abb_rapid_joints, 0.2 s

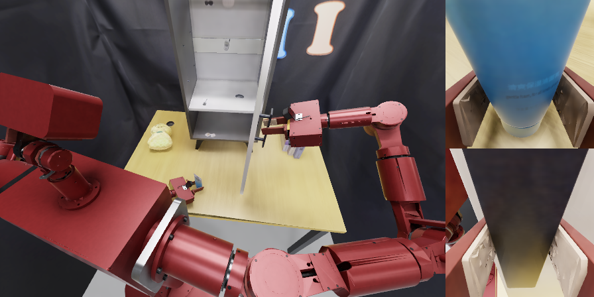R joints 2 27 30 -86 149 85 -59, 403 -305 533, -7 93 -37, 100 8 0, 30. L joints 52 84 15 -83 46 54 -100, 386 -38 35, 73 -58 -35, -62 -79 1, 38. Base. Head 0 46. Camera -19 -312 903, 61 21 -76, 34 -94 1
T_ROB_R: MoveAbsJ [1.6,27.0,30.4,-86.1,148.6,85.3,-59.2], vmax, fine, tool0;
T_ROB_R: g_MoveTo 30.5;
T_ROB_L: MoveAbsJ [51.6,84.2,15.2,-82.6,46.1,53.9,-99.5], vmax, fine, tool0;
T_ROB_L: g_MoveTo 38.2;
Set_base [0.0,0.0,0.0];
Set_head [0.0,45.9];

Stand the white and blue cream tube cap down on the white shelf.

T_ROB_R: g_MoveTo 0.0;
T_ROB_L: g_MoveTo 32.1;
Set_base [0.0,-0.1,0.0];
